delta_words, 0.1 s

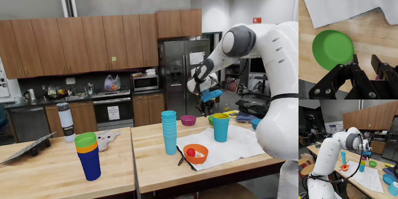R 371 397 1008, 23 97 5, -94 24 -25, 34. Camera 491, -2 24 97, 100 9 0

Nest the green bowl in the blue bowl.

R right 10 down 3 away 13 ccw 1 tipright 1 close 1
